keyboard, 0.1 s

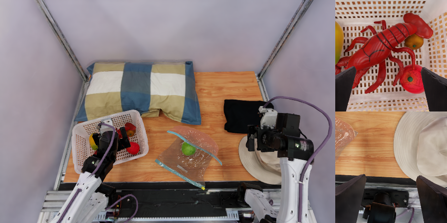R 362 747 277, -3 86 52, 100 0 5, 74. L -251 845 336, -15 58 80, 97 -7 24, 91. Camera 985, -1 87 50, 100 1 0

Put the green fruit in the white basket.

L> d13 r3 s2 i1 e1
